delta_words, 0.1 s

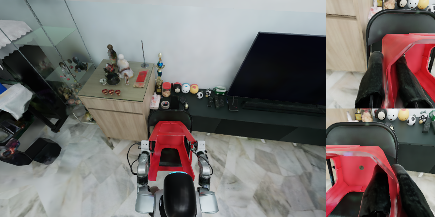R 238 916 420, -7 34 94, 100 5 5, 6. L -102 921 427, 10 36 93, 100 -5 -9, 6. Camera 1351, 0 78 62, 100 -1 0

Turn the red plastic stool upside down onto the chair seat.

R right 4 up 37 away 22 tipnear 9 cw 1 tipleft 1 close 6 L right 3 up 42 away 26 tipnear 8 close 6
